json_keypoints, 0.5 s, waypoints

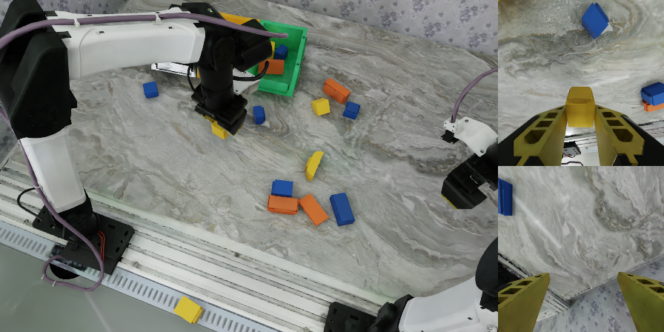R 296 -374 129, 0 0 -100, 82 -58 0, 92. L 283 107 90, -1 0 -100, -27 -96 0, 31. Camera -73 -84 704, 41 15 -90, 34 -94 0
{"right": {"points": [296.9, -373.3, 248.7, 250.7, -341.4, 128.8, 342.2, -405.9, 128.7]}, "left": {"points": [283.8, 107.4, 210.4, 276.3, 83.0, 90.4, 290.0, 131.8, 90.4]}}

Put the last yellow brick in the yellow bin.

{"right": {"points": [297.0, -373.2, 248.6, 250.4, -340.9, 128.7, 342.7, -406.0, 128.5]}, "left": {"points": [418.3, 161.1, 243.5, 428.2, 147.1, 123.2, 461.2, 166.4, 129.9]}}
